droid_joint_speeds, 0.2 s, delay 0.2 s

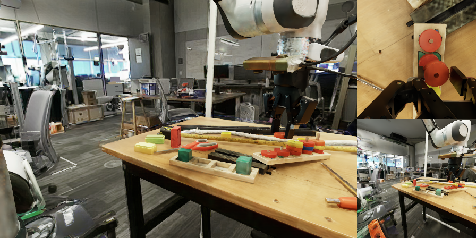R joints -2 17 -7 -112 7 124 7, 585 -78 84, -7 6 -100, 34 94 3, 35. Camera 61 -302 233, 63 75 -21, 76 -65 -3

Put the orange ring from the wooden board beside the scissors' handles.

[0.17, -0.05, 0.05, -0.13, -0.06, 0.15, 0.26, 1.00]
